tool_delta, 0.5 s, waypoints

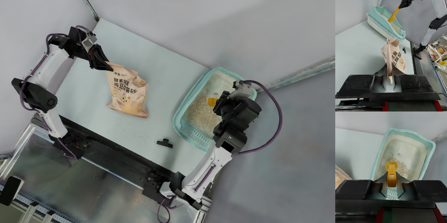R 241 620 115, 17 67 72, 96 4 -26, 21. L -282 694 306, 95 11 -28, -19 -49 -85, 11. Camera 907, 1 99 11, 100 -1 0

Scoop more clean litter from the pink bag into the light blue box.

R511377361533522471479 L500582504496496553489
